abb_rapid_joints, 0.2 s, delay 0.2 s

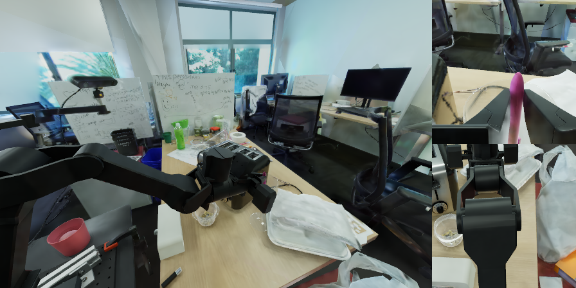R joints -5 118 72 33 -5 0, 590 -41 231, 98 -1 -22, -1 -100 -1, 7. Camera 297 -275 523, 45 78 -44, 86 -51 -4
MoveAbsJ [-5.3,117.7,72.4,32.7,-4.5,-0.2], vmax, fine, tool0;
g_MoveTo 7.1;

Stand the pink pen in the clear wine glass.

MoveAbsJ [-5.2,118.8,71.9,34.1,-4.4,-0.2], vmax, fine, tool0;
g_MoveTo 0.0;
